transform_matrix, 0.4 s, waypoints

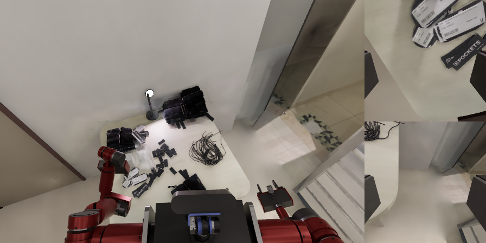R 289 -422 143, 89 -1 -46, 14 -95 28, 78. L 374 434 163, 0 0 -100, -3 -100 0, 78. Camera -85 39 1232, 62 1 -78, -2 -100 -3
right matrix: 0.437 0.139 0.889 0.289 0.316 -0.949 -0.007 -0.422 0.842 0.284 -0.459 0.143; gripper: 0.078
left matrix: 1.000 -0.025 0.001 0.374 -0.025 -1.000 0.000 0.434 0.001 -0.001 -1.000 0.163; gripper: 0.078

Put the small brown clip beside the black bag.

right matrix: 0.678 0.427 0.598 0.311 0.436 -0.889 0.141 -0.302 0.592 0.165 -0.789 0.096; gripper: 0.064
left gripper: 0.077
